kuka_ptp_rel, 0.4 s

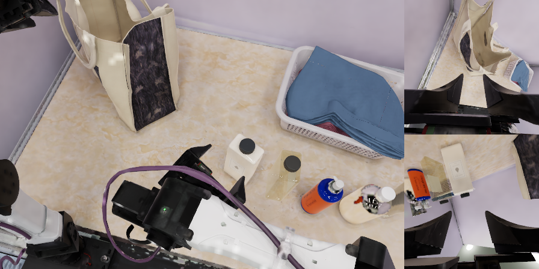R joints 80 109 99 -81 48 -66, 210 2 226, 71 -16 -69, 45 86 26, 86. L joints 24 93 121 -70 16 -16, 372 402 372, 76 3 -65, 36 -85 38, 50. Camera -11 -4 801, 44 9 -89, 24 -97 2

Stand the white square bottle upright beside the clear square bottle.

R: PTP_REL {A1 -0.02, A2 0.09, A3 0.22, A4 -0.07, A5 0.01, A6 0.10}
R: GRIP(87.0)
L: PTP_REL {A1 0.10, A2 -0.24, A3 -0.47, A4 0.33, A5 0.18, A6 0.24}
L: GRIP(50.4)
